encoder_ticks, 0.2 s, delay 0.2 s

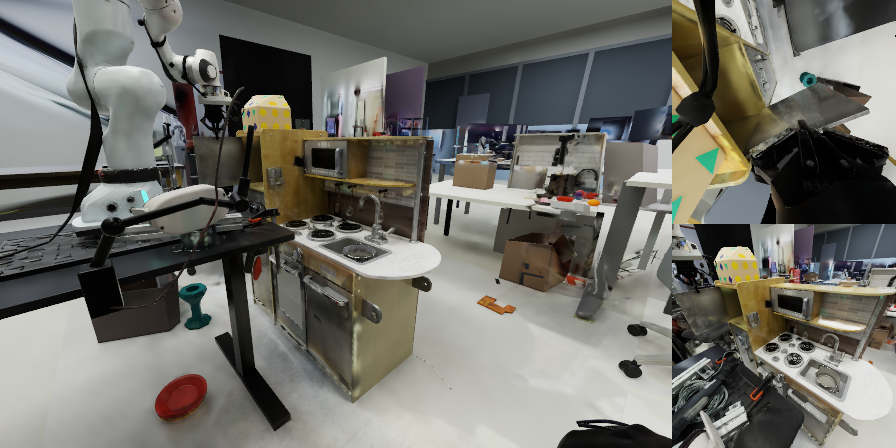R joints 35 2 14 -125 3 136 -30, 366 444 425, 5 14 -99, -98 22 -2, 1. Camera -49 -955 404, 60 74 -29, 78 -63 0
2450,2074,2213,624,2085,3591,1705,1

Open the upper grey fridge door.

2459,2088,2207,632,2093,3585,1685,0
